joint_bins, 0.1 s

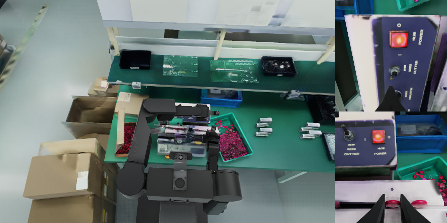R joints 5 1 0 -120 -1 -3 53, 409 -203 278, 88 -1 -47, -2 -100 -2, 18. L joints 89 6 -106 73 64 -3 -72, 502 -130 343, 47 2 -88, -88 -1 -47, 0. Camera -180 45 1502, 51 2 -86, 6 -100 1

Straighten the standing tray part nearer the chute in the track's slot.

127 128 129 126 129 128 131 36 128 128 128 128 128 128 128 0
